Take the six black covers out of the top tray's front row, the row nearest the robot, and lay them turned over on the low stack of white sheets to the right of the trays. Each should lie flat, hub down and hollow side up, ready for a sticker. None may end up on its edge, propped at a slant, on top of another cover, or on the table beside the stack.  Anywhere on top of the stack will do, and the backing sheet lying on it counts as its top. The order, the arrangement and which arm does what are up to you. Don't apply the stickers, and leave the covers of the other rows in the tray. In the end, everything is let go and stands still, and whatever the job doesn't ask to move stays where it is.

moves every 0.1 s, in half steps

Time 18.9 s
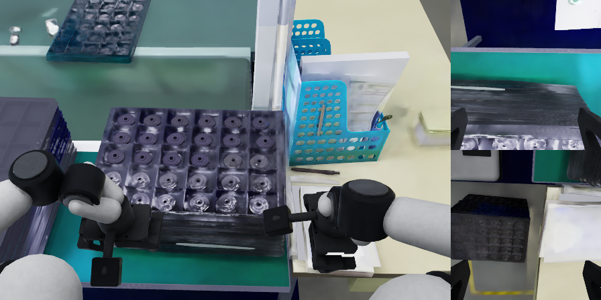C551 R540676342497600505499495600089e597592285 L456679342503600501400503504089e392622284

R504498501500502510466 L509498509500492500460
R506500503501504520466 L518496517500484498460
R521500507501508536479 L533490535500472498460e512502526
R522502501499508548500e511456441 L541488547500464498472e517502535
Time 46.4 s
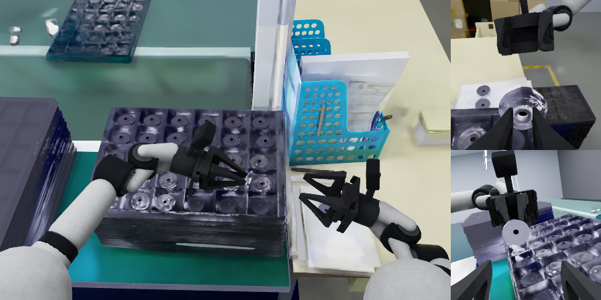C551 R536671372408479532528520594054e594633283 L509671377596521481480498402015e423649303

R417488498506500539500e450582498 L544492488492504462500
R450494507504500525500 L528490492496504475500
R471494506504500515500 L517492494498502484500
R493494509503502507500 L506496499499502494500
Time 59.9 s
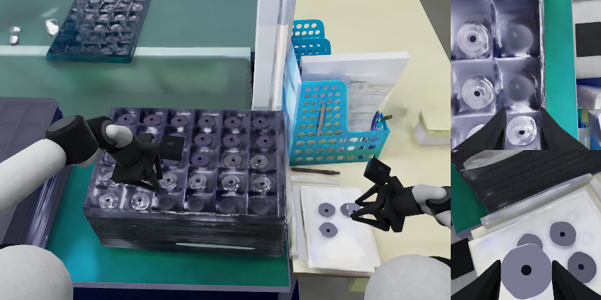C551 R569704376435572525544509589039e596617289 L462682381533595501489505401026e402616302

R524594516488500446500 L416538518519492562500
R508580513492498458500 L447546514514494545500
R498568512494498471500 L476546513510496528500
R495542509496500483500 L492534513508496513500
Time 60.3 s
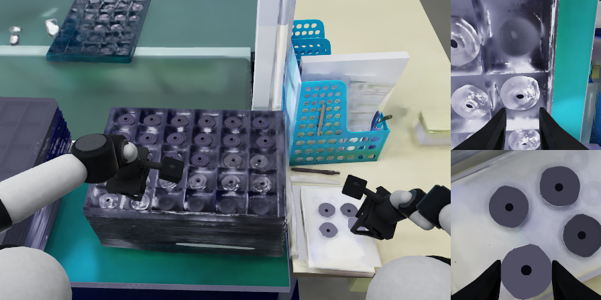C551 R572719378457588519545502589039e592622295 L452691381505600508490508401026e404615304

R493524507500500490500 L495524509505498505500
R495508507 L496510512
R499500506 L495506507
R499498504 L497502506
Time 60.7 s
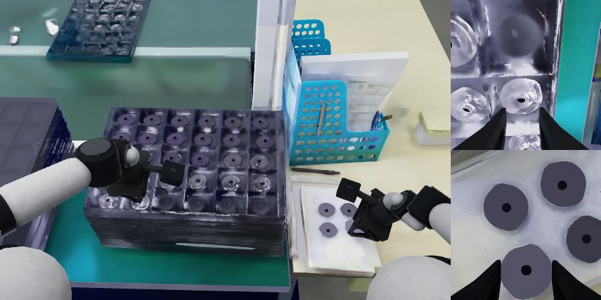C551 R572723378462590519545501589039e590623297 L452693382503600509490510401026e405616305

R499498504 L497500508
R499498504 L497500508
R497498504 L497502506
R497498504 L499500506
R497496504 L497500504
L497498504
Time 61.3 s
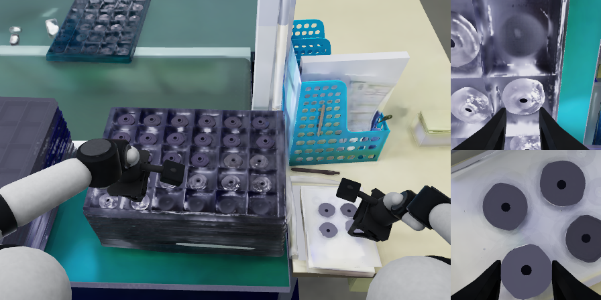C551 R572723378462590519545501589039e590623297 L452694382503599510490510401026e405617305

hold
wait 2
R500508500 L500514500
R500518500 L500528500
R498522498 L503532496
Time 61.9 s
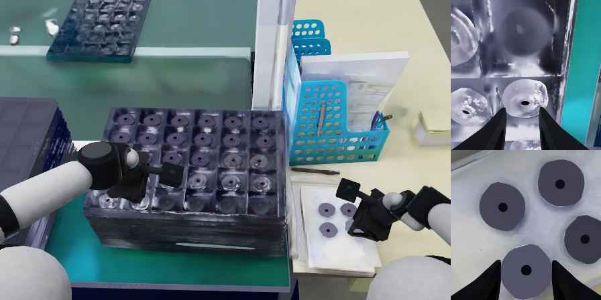C551 R572723379462591519545500589039e589624297 L451697383502599511491511401026e406618305

R498518500 L507528497
R499516496 L506516499
R499512496 L506510499
R500506498500500502514 L505506497498500498484
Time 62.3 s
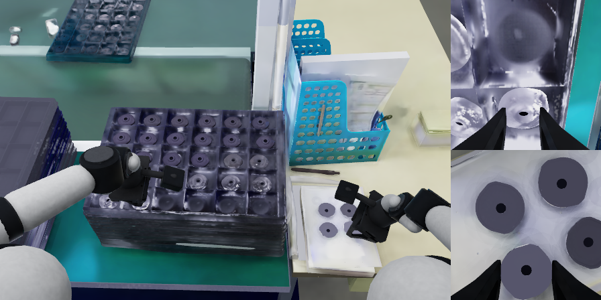C551 R572725379462591519545500589039e588625298 L451699383502599511491511401026e406620305

R500504498500500500511 L505506495498500498484
R501506496498500500507 L505508495498502500490
R499506494 L503508492
R499504496 L503508492
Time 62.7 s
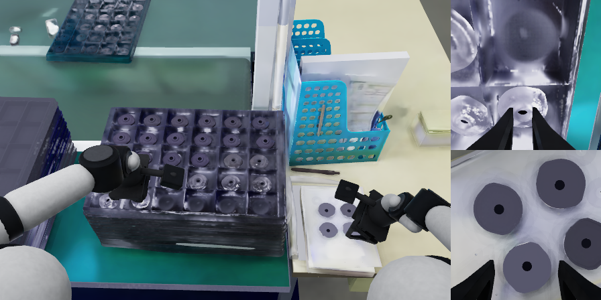C551 R572725379462590519545500589050e588626298 L451699384503599512491512401015e406620305

R501502496 L503508492
R500482498501500506500 L505488491497502495506
R500462498502500512500 L505468491496502489500
R498428498508500529500 L515442492492504472500
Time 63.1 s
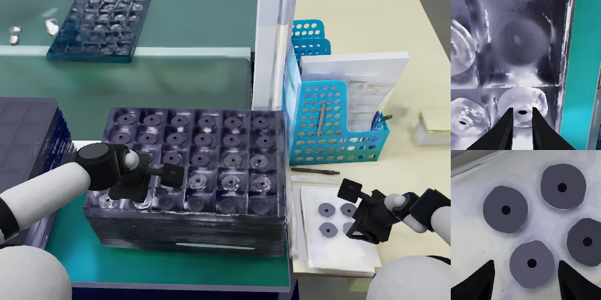C551 R571723378458589519545502589050e590625297 L452697383507599510491510401015e405619304

R498406502512500542500 L521422497490504460500
R496388497514502553505 L550426491488506448500
R486386488513502559505 L576440481483508441500
R467390477513500563500 L597458476481510436500
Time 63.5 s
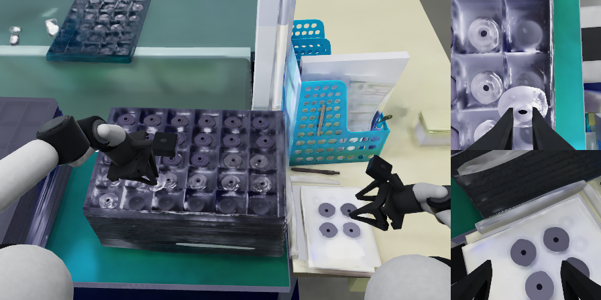C551 R568701379429565528543509590054e596619290 L462681383542591502490507401015e402616301

R458394473515500563500 L604468481483510437500
R438406470515500563500 L612478481482510435500
R426416467515500563500 L616478479482510433500
R408432468514498565500 L616478479484508433500e552592504
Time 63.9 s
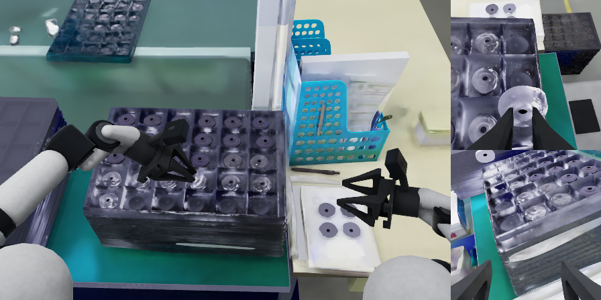C551 R553678374407517534536517592054e599620283 L486674380581558489486501401015e408631303

R399444473514498565500 L618480479484510435500e564596504
R391462484513498563500 L615484477483510437500
R386470493513498563500 L610482478485510437500
R403480501510500552500 L588482483489508450500
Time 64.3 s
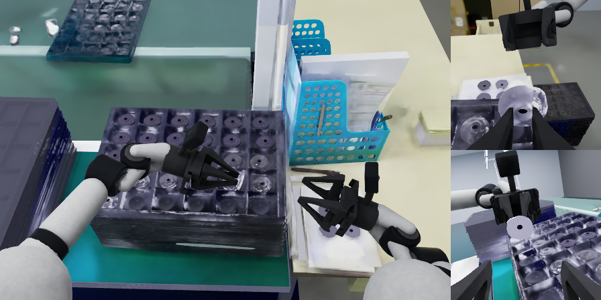C551 R532671370409475531526522594054e594634282 L507672377596518480480498402015e421647303

R420488508508500542500 L571486484490506460500
R456490512506502525500 L544488488494504473500
R476490513506502515500 L528492492496502483500
R493494507503500507500 L510492498499502492500
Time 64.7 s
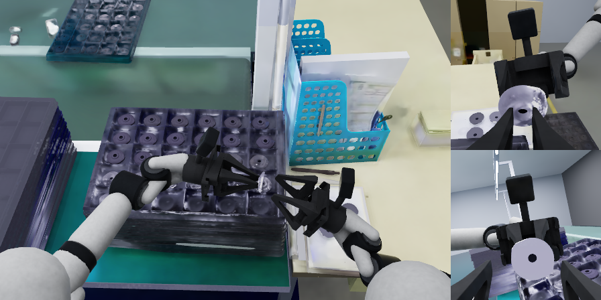C551 R522670371414460530522523595054e586644284 L515671375598502478478497402015e429653303

R501498504 L504492499
R504498503 L502492498
R504498503 L500494498
R504496503 L500494498
L500494498
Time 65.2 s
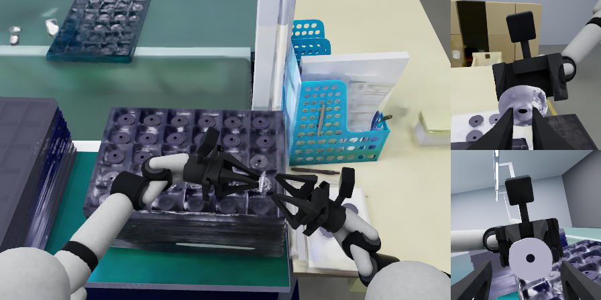C551 R522670372414459530522523595054e586645284 L515671375597501478478497403015e430653303

L500496500
L502496500
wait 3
R487498506
R472498512
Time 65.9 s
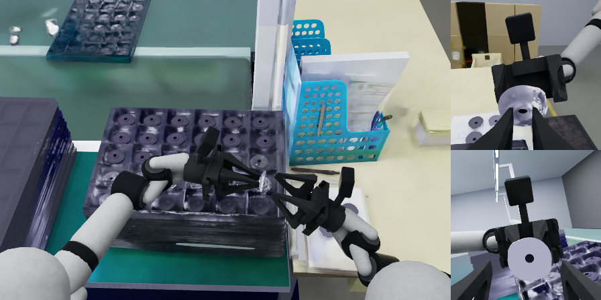C551 R522670372414458530522523595054e586645284 L515670375597500477477498403015e430653303

R466498513
R468500511
R477502507
R484504502
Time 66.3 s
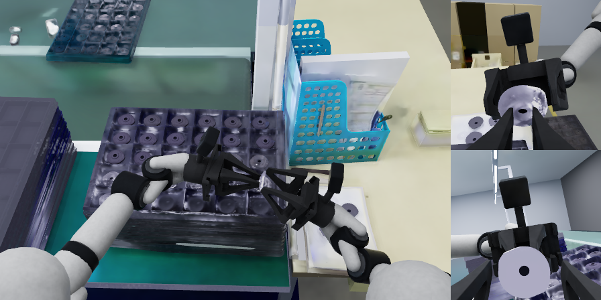C551 R517669374415457531523522595054e583647286 L515670375597500477477498403015e430653303

R490506499498500498480
R492504499498500498480 Le493492503
R492504499500500498490 Le493492503
R496504499500500498495
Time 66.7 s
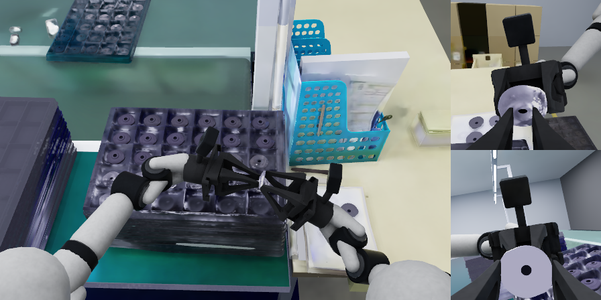C551 R517669374415457531523523595039e583647286 L515671375598500478478497403015e429652304

R494504499498498498495
R494502499498498500495
R496502499500500500505 L500500498502500500514
L500500498502500500508
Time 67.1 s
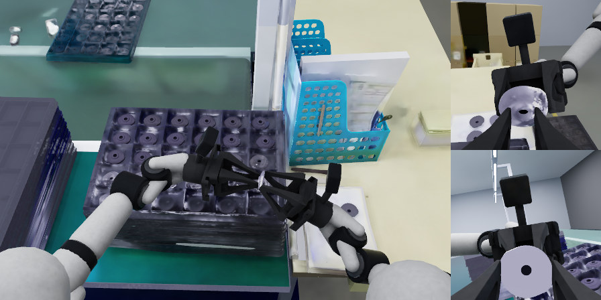C551 R516669374415458531523522595039e583647286 L515671375598500478478497402018e429652304

hold
hold
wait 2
R517500496499500494500 L486500502501500508500
R531502493496500485500 L469502505504498517500
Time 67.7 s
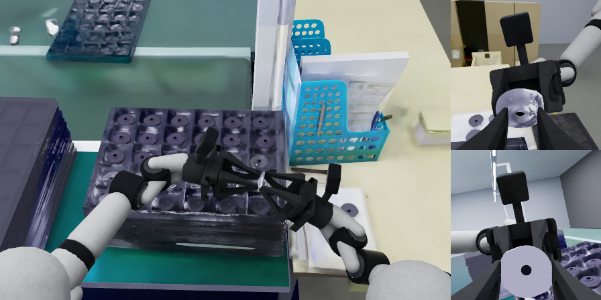C551 R517670374414460532524523594039e585645286 L514670374597503477477498403023e427651304

R563510487493500467500 L429506518507496533500
R581510484491500454500 L397512525509492546500
R597522484489500442500 L372516527513490561504
R600536481486498435500 L360516527516490567500
